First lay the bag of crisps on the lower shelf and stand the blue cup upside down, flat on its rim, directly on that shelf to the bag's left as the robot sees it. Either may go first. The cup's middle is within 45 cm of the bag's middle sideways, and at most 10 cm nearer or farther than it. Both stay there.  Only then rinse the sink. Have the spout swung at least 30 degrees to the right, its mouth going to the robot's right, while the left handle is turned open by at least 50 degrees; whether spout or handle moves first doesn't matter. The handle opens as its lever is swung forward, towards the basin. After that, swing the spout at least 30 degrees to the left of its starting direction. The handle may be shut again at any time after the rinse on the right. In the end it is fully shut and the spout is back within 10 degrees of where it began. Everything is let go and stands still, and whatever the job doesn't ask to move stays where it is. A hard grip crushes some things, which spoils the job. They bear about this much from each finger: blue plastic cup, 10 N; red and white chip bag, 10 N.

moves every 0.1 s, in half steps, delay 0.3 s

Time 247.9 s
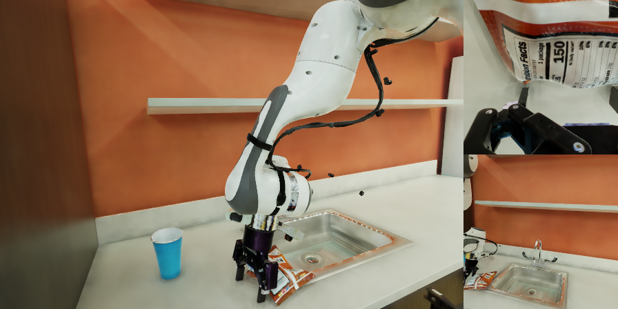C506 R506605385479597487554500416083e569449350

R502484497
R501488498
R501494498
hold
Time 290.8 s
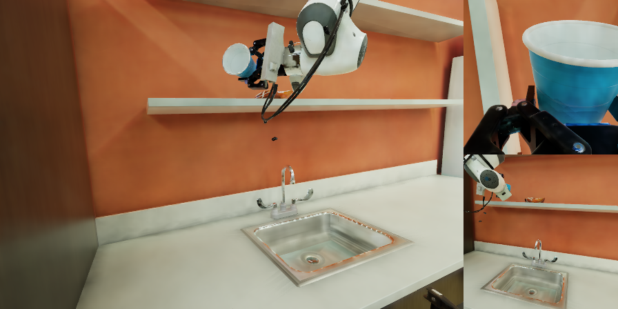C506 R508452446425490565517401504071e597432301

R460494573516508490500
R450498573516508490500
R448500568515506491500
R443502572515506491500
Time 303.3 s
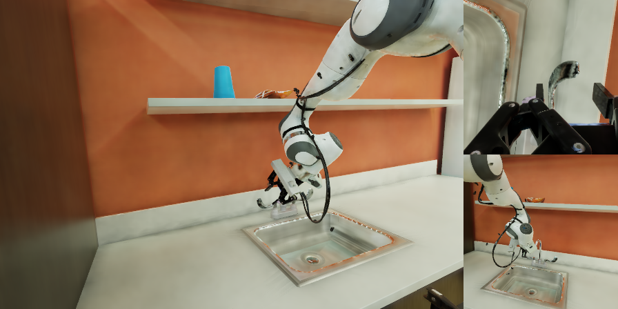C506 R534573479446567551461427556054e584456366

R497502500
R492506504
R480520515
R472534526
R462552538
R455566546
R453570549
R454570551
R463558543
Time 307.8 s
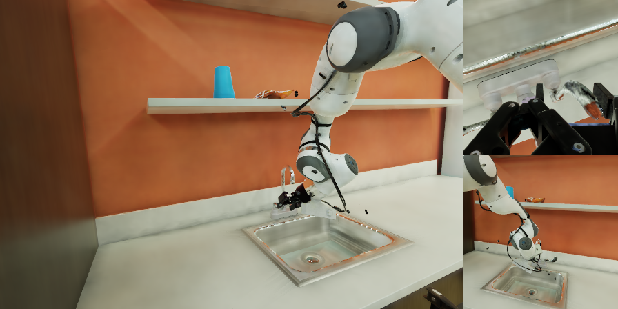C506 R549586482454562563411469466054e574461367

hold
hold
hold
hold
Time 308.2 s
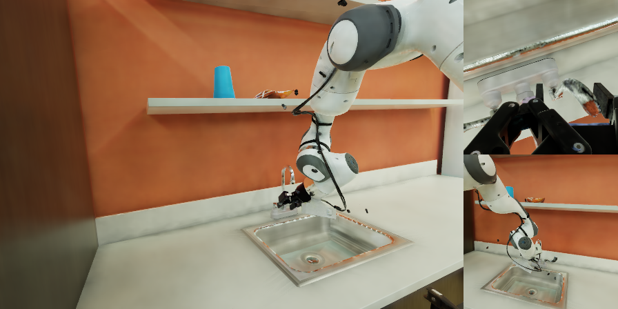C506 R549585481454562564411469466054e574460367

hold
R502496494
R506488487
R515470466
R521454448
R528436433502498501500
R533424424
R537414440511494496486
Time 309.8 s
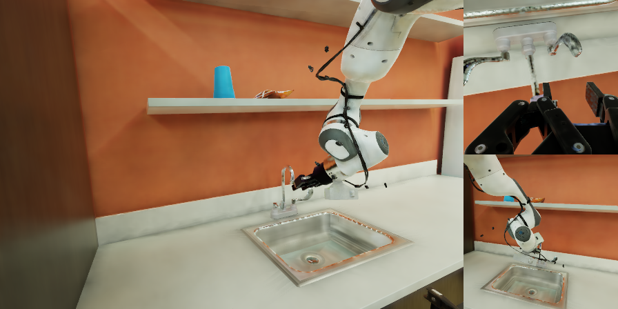C506 R561561472453553571413486453040e586443350

R479504545511488493500
R478514547505492494500
R478524549501494496500
R477526548501494496500
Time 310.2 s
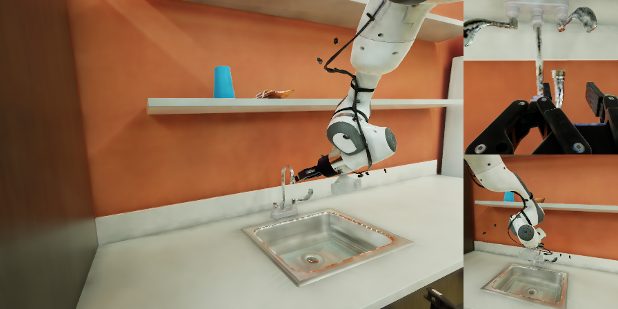C506 R564554474451547574416497446040e588441348

R478526547
R479524545
R482522542
R484520539
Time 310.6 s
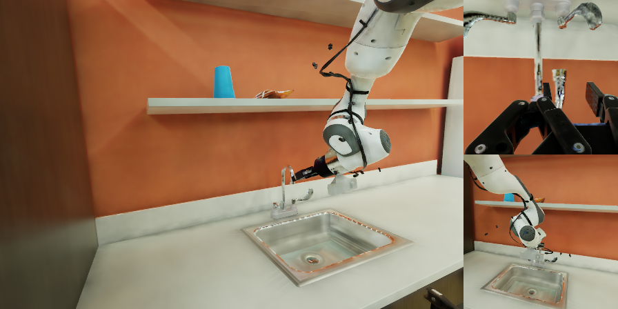C506 R561554478450546573417500444040e586443351

R484518536
R484518536
R485516534
R488514531
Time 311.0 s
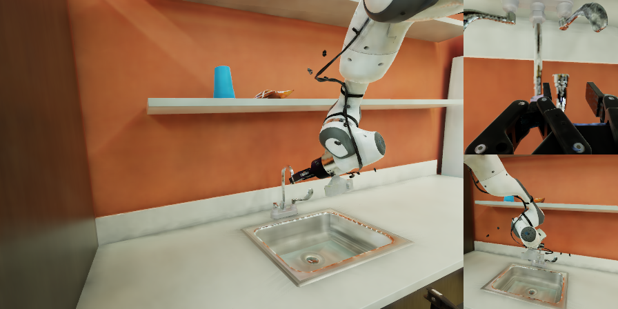C506 R559556481450546573418501443040e584445353

R490512528
R492510527
R491510524
R494510521
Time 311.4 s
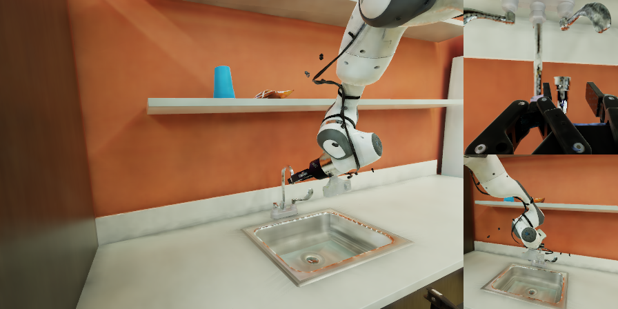C506 R558557482450546573418502442040e583447355

R496508515
R498506509
hold
R503498500
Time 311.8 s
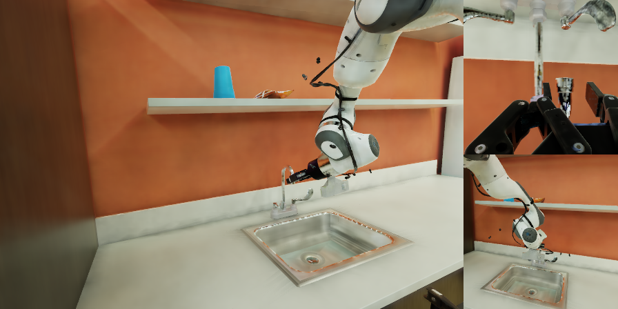C506 R557558484449546573418501443040e582448356

R504496498
R502494497
R501496496
R499496494
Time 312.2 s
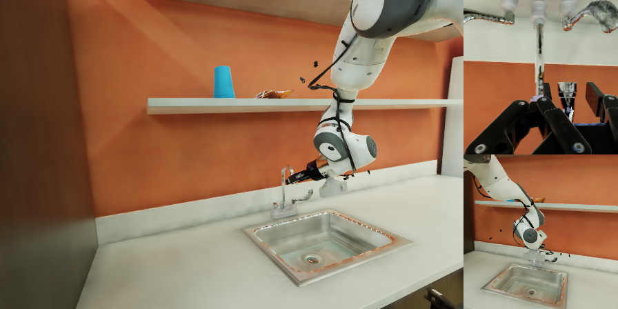C506 R557559486449546573418500443040e581449357

R499496494
R499496494
R501496496
R501496496
R508496499
R516496502
R536498513500494500500
R549500519500490500500
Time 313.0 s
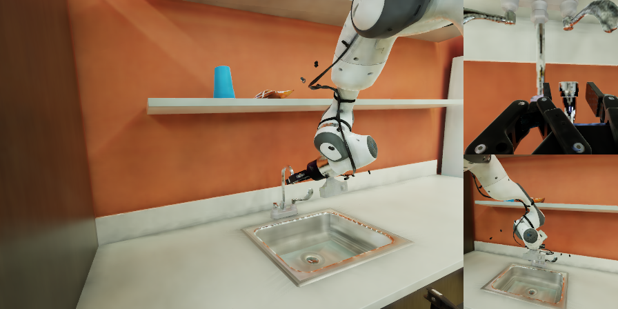C506 R557559486449546573418500443040e581449358

R545500518499492502500
R545502523499494502500
R542504528498494499500
R538508533498494499500
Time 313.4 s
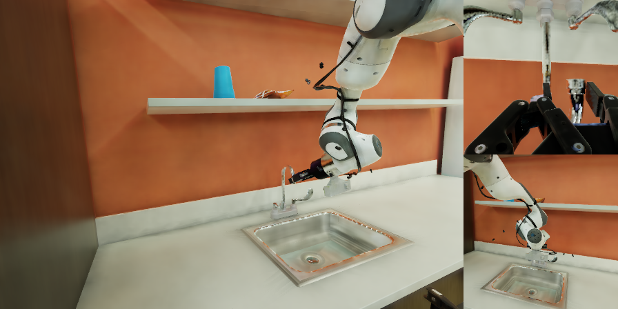C506 R561558487447546571420500440040e583449358

R537510534498494499500
R528510532
R523512532
R521512532498498496500
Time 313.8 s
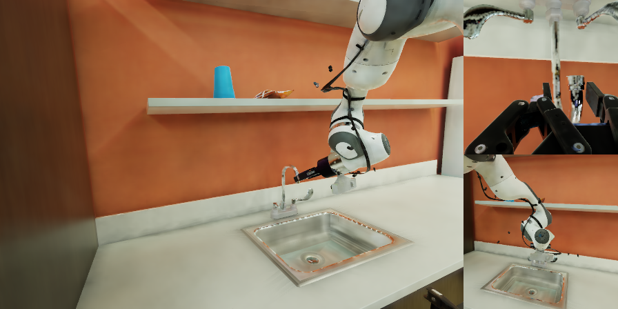C506 R566557488444545569422500437040e586449360

R519512533
R519512533497496498500
R521512535
R521512532
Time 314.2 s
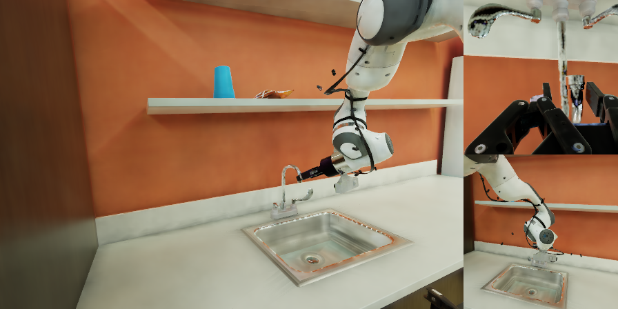C506 R569557490443545568423500436040e587450361

R516514528
R511514524
R508514519
R506514518
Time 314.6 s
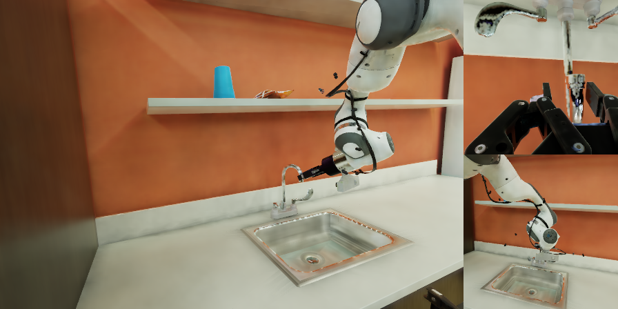C506 R571557492442545567424499435040e587451363

R505514517
R504516514
R503514510
R500514503
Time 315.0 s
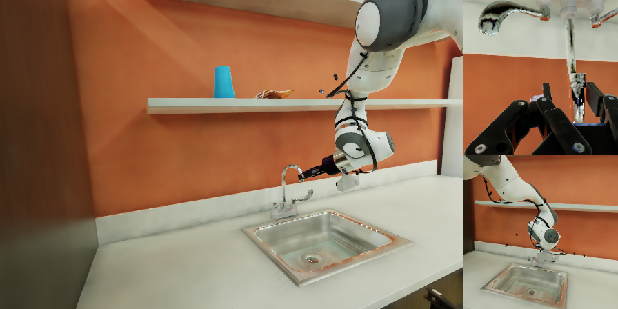C506 R572557494442545567424499435040e587452363

R498514499
R497514495
R498514493
R499514492
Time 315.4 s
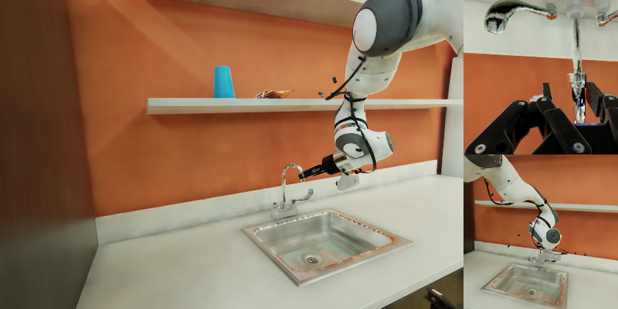C506 R572557496442545568424499435040e587453365

R499514492
R499514492
R499514492
R499514492
R491514485500498497500
R483514479
R467514461500502497500
R451514446498506499500
R430514431498510499500
R415504424501514498500
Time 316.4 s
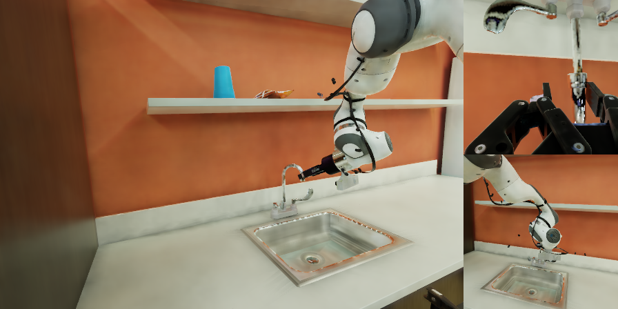C506 R572557496442545567424499435040e586454365

R413482436504518501500
R410466443506518502500
R410462459506516502500
R414460473506516502500
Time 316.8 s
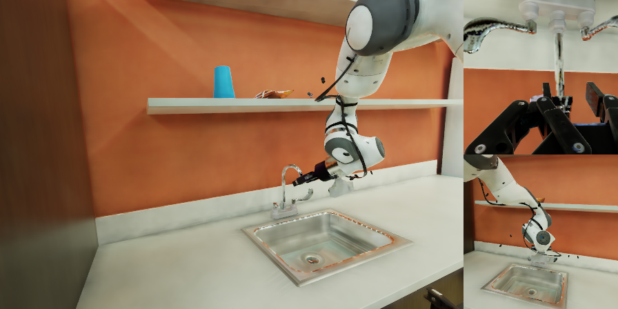C506 R564563490446549569421499438040e582453363

R437460483505512504500
R448462497505510504500
R458464508506510502500
R462468513506510502500
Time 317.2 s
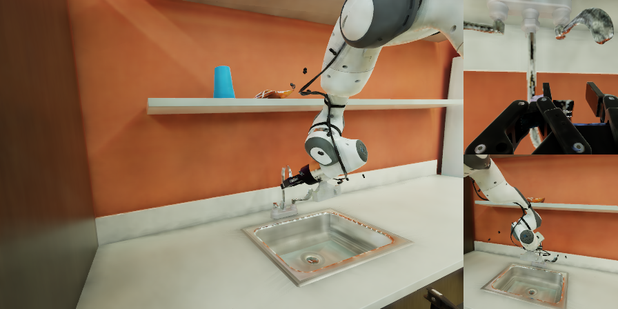C506 R551564486452549573417500445040e577452359

R460470514506508502500
R464474513506506502500e478504490
R470476512506506502500e478504490
R473478512504506501500
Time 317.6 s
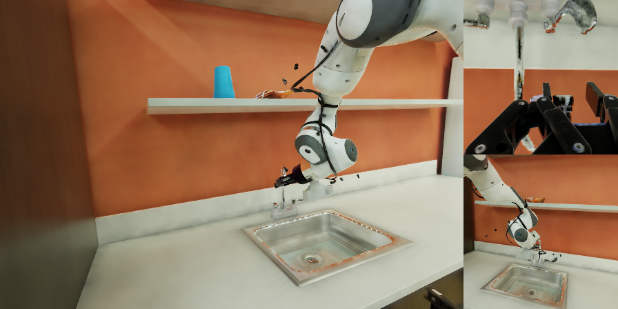C506 R545563487454548575415500448040e574453358

R474478513503506502500
R477478513502508504500
R480478512502508504500
R485478509502508504500
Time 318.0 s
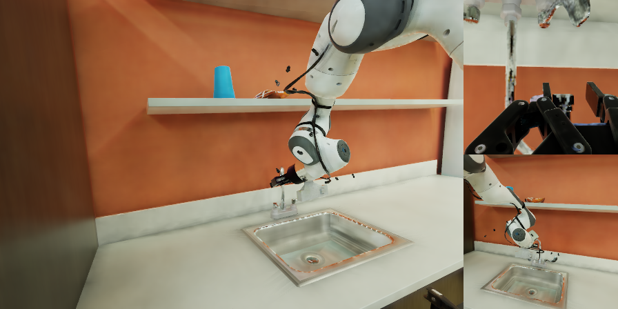C506 R541563488455548576414501448040e571454358

R488478506502506504500e490498490
R492478504503506505500
R493476502502506507500
R494476501502506507500
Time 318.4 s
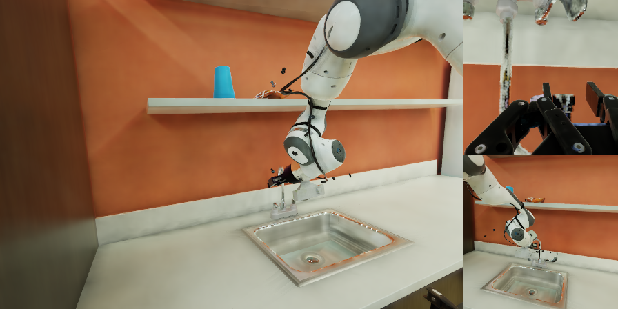C506 R539563490456548576414502449040e569456359

R494476501502504507500
R496478499502504504500
R497480498
R498484496
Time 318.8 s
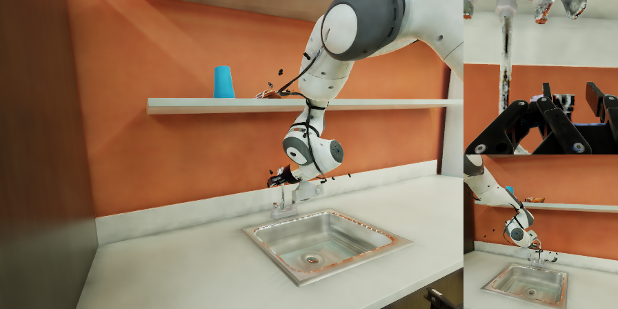C506 R539563490457547577413501451040e567456358

R499486494
R501490493
R501494493
R503500493
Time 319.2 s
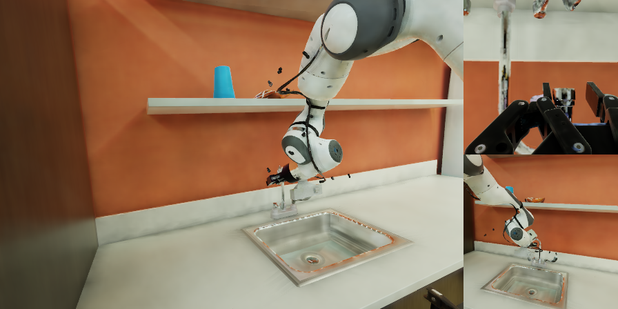C506 R538561491457546578412500452040e567456358

R505504494
R505506494
R505506494
R505506494
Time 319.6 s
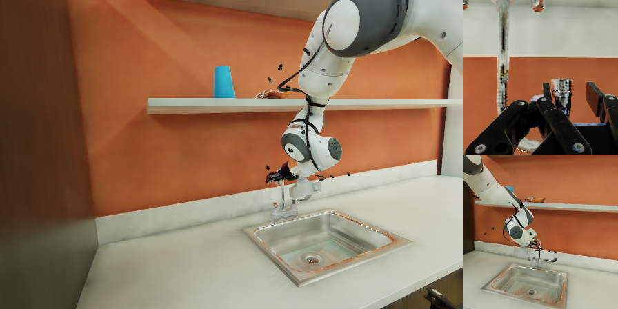C506 R538559491457546578412500452040e568455357

R504504495
R502504497
R502504497
R501504498
hold
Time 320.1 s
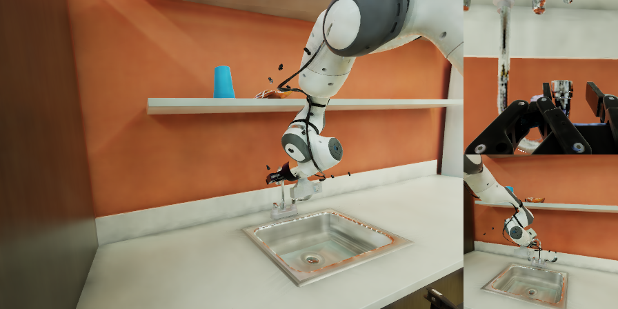C506 R538559490458546578412501452040e568455357

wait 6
R510504500
R517502501
R532498502502496501500
R539488508503494502500
R552480498503490502500
